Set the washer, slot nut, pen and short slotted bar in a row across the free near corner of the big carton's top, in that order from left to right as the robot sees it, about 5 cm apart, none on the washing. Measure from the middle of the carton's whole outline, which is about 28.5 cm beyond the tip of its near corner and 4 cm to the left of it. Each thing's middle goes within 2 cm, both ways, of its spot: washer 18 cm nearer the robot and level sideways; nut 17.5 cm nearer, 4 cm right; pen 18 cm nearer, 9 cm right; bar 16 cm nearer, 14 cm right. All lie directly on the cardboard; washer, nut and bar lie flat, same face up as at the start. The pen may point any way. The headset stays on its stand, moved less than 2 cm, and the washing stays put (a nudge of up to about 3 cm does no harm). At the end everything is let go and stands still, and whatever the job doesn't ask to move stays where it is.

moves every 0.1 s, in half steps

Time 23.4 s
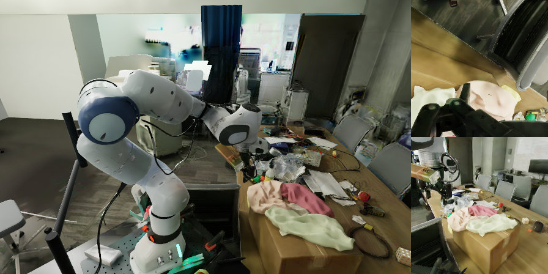C526 R536644437495598520449481584088e438542371

R486512501497494505460
R473522504492490509460
R439546508484478518460
R412566512474468526460
R383590514464454532468
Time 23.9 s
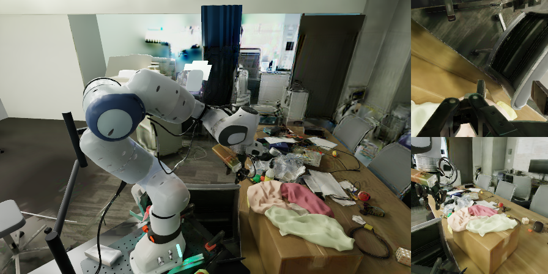C526 R527650439485598512443482580055e442541373

R363608515455446536478
R353620516446440535487
R352624514444436535500
R352626514438436532500
R355624514436436529500
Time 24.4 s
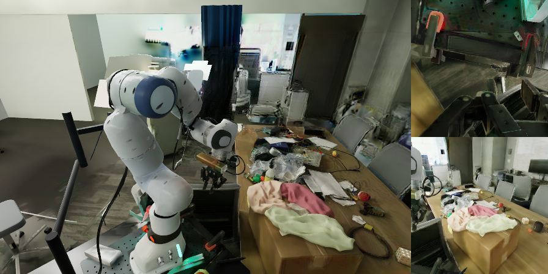C526 R498672442469591473420490558037e457536389

R370612515439442523500
R387600519443448518500
R415578519453460515500
R440560518462470510500
R470534514474482506500
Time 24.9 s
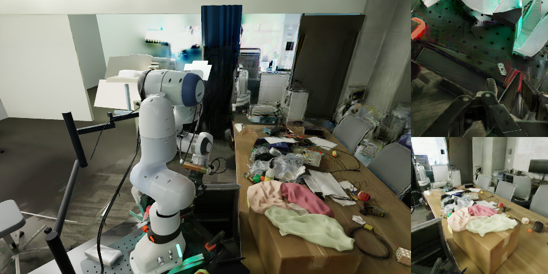C526 R477689444474576441406494534037e472540416

R492514509484492503500
R505498506490496500500
R510490502493498498500
R510486500495500497500
R509488498
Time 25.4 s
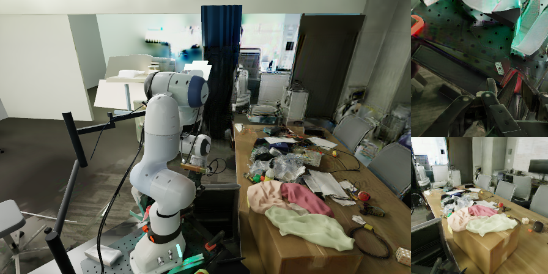C526 R477691445474573436405494532037e475542422

R507490499
R504494499
R503496497
hold
hold
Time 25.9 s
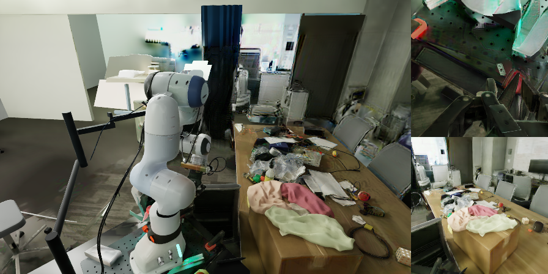C526 R477690445475572435405496532037e475542422

hold
R499508486498496501500
R497518471497492503500
R494530454494488502500
R489542439493484503500
R485552437494482505500
R481558438497480505500
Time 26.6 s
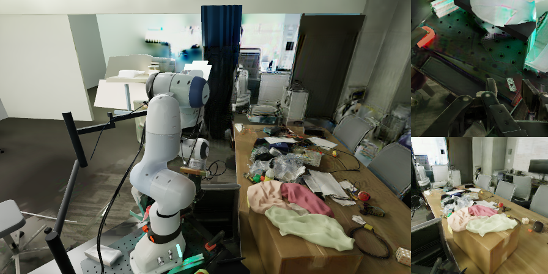C526 R478692438479569430404497527037e476543424

R477558452504480505500
R475554463508480504500
R476546476511482501500
R477536485513484503500
R480530491511488501500
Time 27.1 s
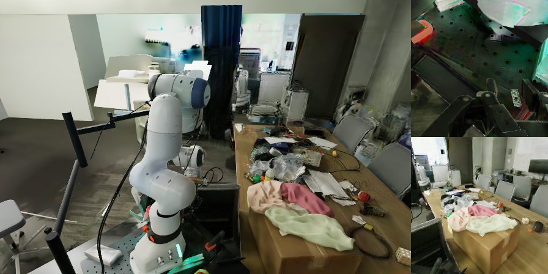C526 R475700431486569429401496516037e477545427

R482526494511490501500
R485522494511492501500
R485520494510492502500
R488518494508494501500
R489516496508494501500
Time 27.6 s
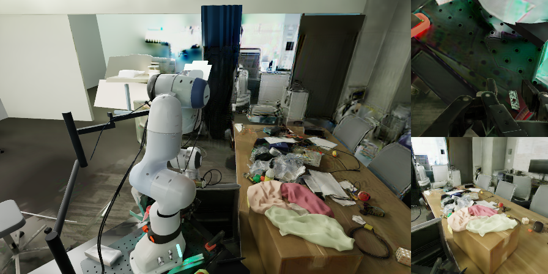C526 R474702430488571431401496513037e476545427

R490514498508494501500
R489512499507496502500
R489510499506496501500
R489510499506496501500
R490510500506496501500
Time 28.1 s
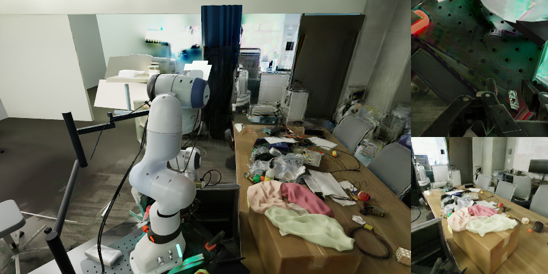C526 R473703430489573432401496512037e476545427

R490508498
R495504497
hold
hold
hold
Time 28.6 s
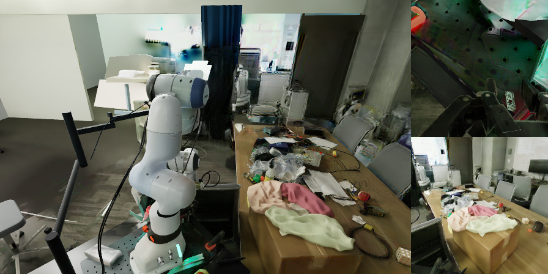C526 R472704430490574433401495510037e475545427

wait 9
R502502499
hold
R502504499
R502506499
R502508499
R502508499
R500510500
R500512500
R500514500
R500514500
R499516498
R498518501
R498518501
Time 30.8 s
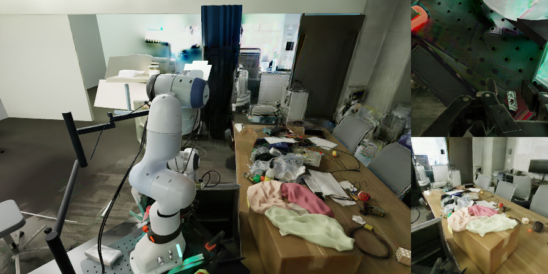C526 R473704429490574433401495510037e475545427

R498518501
R497518503
R497520503
R497518503500502500463
R498516504500502500463
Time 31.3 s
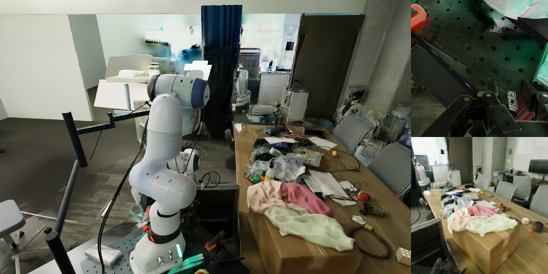C526 R472705429490574433401495510030e476545428

R500514503500502500465
R500514503500502500475
R500514503500502500484
R498512504500502500493
R498512504
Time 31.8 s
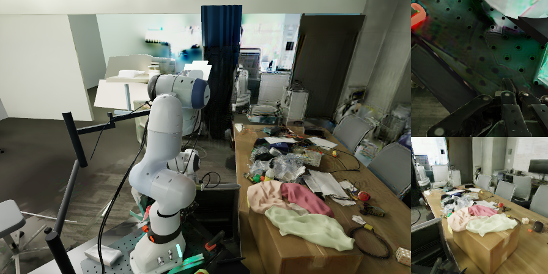C526 R472706429490574433401495510001e476546429

R498512504
R500500500
hold
R500498500
R500496500
R500494500
R500492500
R500490500
R500488500
R500486500
R499484498
R499484498
R499482498500500500536
R499480498500500500536
R499480498500500500535
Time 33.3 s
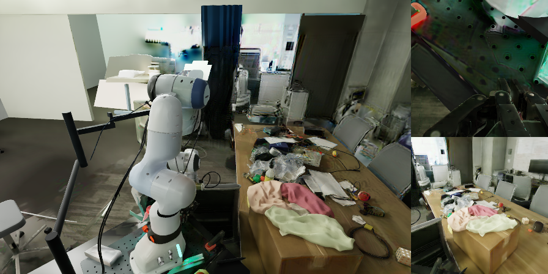C526 R473706430490574434401495510015e476545428

R497482497498500501526
R496482495498500501517
R496482495498500501508
R496482495
R495486497
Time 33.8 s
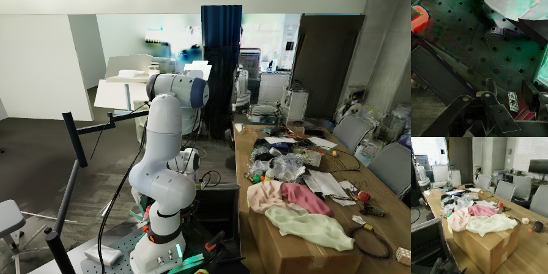C526 R473704429490574433401495510037e475545427

R496490498
R496494498
hold
hold
hold
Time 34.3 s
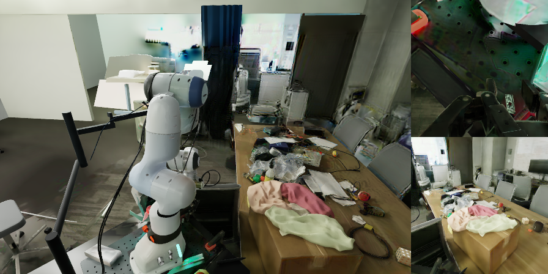C526 R472703429490574433401495510037e474544425

hold
R498504501
R498504501
R498504501
R498504501
R498504501
R498504501
R498504501
R500504503
R500504503
R501502504
R501502504
R502502506
R501502504
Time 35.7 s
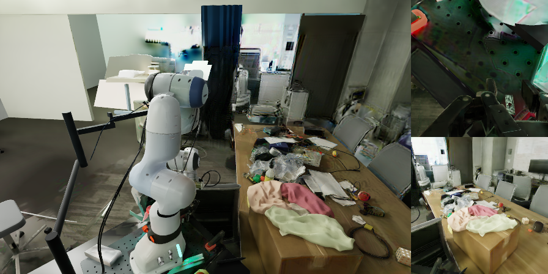C526 R472703429489574433401494510037e475544426

hold
hold
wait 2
R501504502500502497493
R501506504500504497493
R502508506500504497495
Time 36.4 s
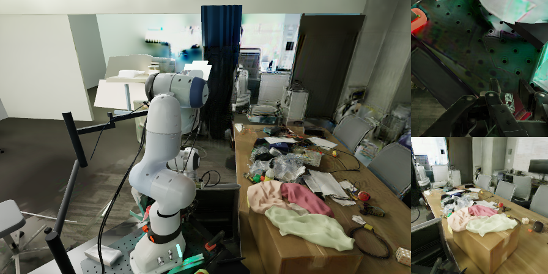C526 R472703429489574433401495510030e475544426

R501510507
R499512506
R501512504
R501512502
R501510502
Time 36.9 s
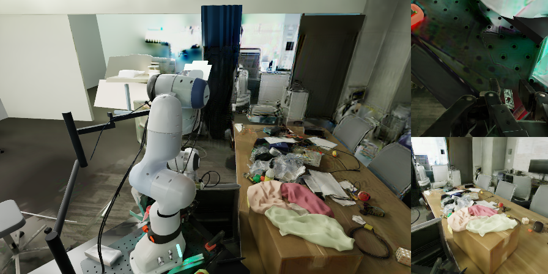C526 R472705430488574433401494511030e476545428

R503510500
R504508499
R504508499
R506508501
R507508499
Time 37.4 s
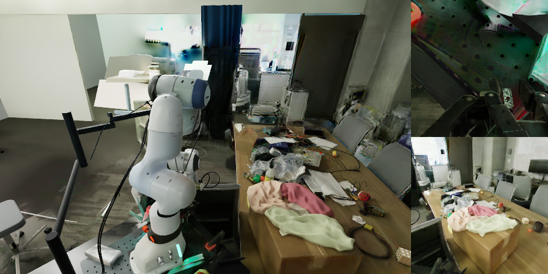C526 R471706430488573433401494511030e476546429

R507508499
R507508499
R509508498
R509508498
R500500500500500500500
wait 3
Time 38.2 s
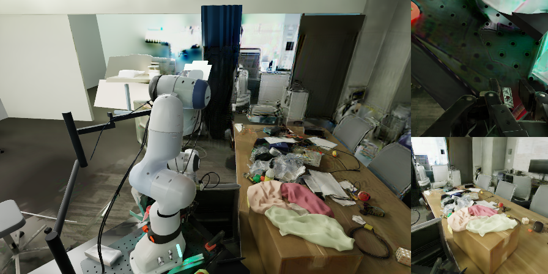C526 R471706430488573433401494512030e477546430

R500500500500500500470
R500500500500500500470
R500500500500500500472
R499500498500500500481
R499500498500500500490
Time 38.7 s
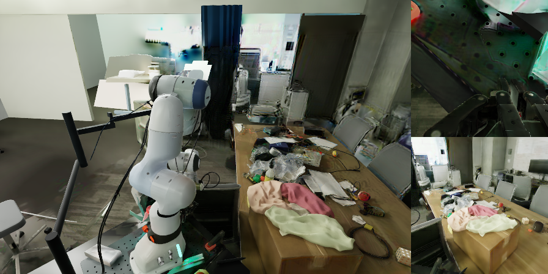C526 R471706431488573433401494512010e477546430

R499500498500500500491
R499500498500500500491
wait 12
R508488504496504501491
R515478509490510500491
R524464517487514500491
R533454525486516501491
R549442535496516501491
R561432541507516499491
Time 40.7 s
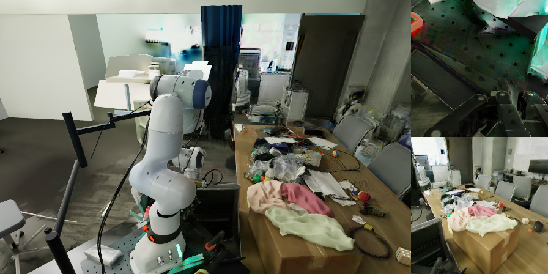C526 R474702433482571431402495521009e478546428

R598428516510518500491
R629424491509520498491
R664428461504524499491
R687436442502524499491
R699446432500522500491
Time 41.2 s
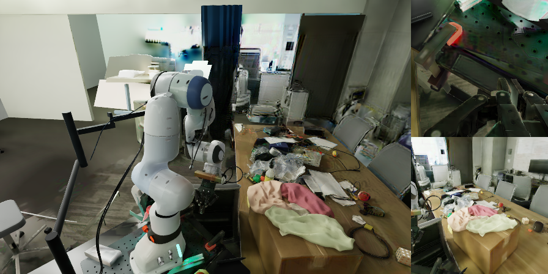C526 R497693431472574439406494535009e480542417

R702456429497522500491
R704464431496520501491
R705472432493520501491
R706482434493520501491
R708492433491518502491
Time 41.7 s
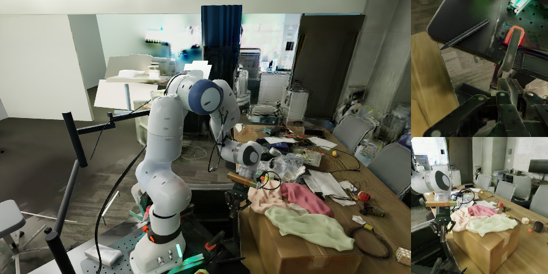C526 R532687420464577447413493549009e491544413

R709500431490518503491
R711506430488516504491
R711512430489516506491
R711518430489516506491
R704530438492518506491
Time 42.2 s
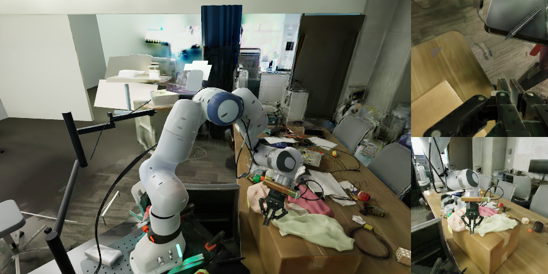C526 R568688408459576450419495559009e509556417

R695542446492518506491
R657566468495514507491
R622586486495510507491
R581590502495506507491
R552584510495504507491
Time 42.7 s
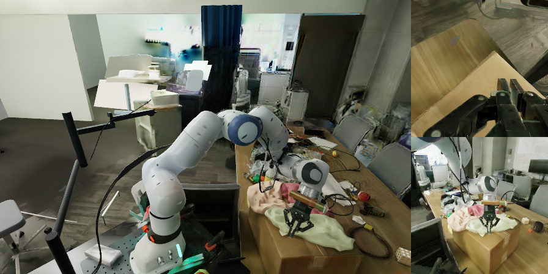C526 R591700403455576452424495564009e526575419

R532560511495502507491
R523538507497502505491
R517522502497504505491
R514514499498504504491
R512508498498504504491
